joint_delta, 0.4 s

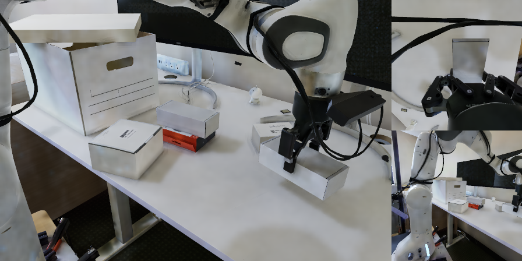R joints -8 11 -19 -109 5 120 -113, 536 -267 86, -2 1 -100, -100 9 2, 78. Camera -13 -528 472, 59 65 -48, 74 -67 0

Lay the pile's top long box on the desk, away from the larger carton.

R456575499569527509407499
